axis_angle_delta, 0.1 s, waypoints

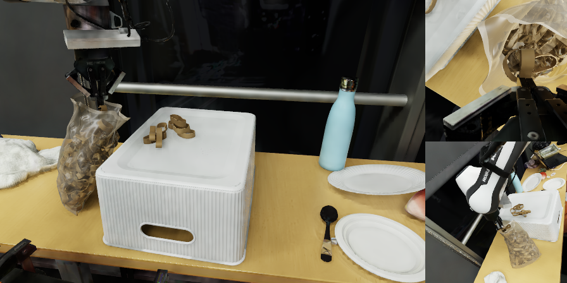R 641 175 207, -3 3 -100, -74 67 4, 3. Camera 88 -268 443, 86 25 -45, 29 -96 1

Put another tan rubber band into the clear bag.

position: 0.8 -0.6 -1.5; rotation: -0.41 -0.52 0.75 2.8; gripper: 0.0
